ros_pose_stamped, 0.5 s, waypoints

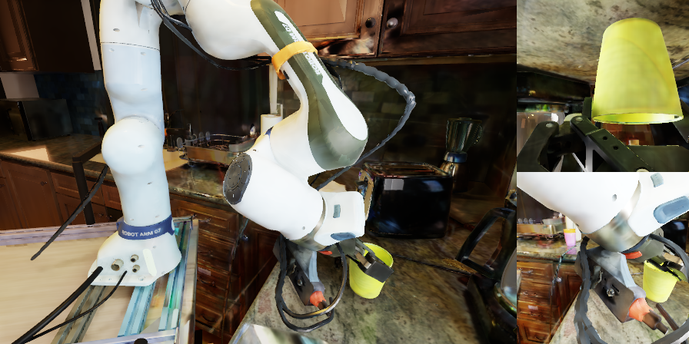R 468 -246 97, 78 15 -61, -14 99 6, 76. Camera 173 -624 422, 16 93 -32, 99 -17 0
pose: {position: {x: 0.4676, y: -0.2456, z: 0.0973}, orientation: {x: -0.047, y: 0.896, z: 0.058, w: 0.438}}
gripper: {position: 0.0761}

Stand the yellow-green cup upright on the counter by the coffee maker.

pose: {position: {x: 0.4766, y: -0.2667, z: 0.0734}, orientation: {x: -0.057, y: 0.897, z: 0.027, w: 0.437}}
gripper: {position: 0.0358}
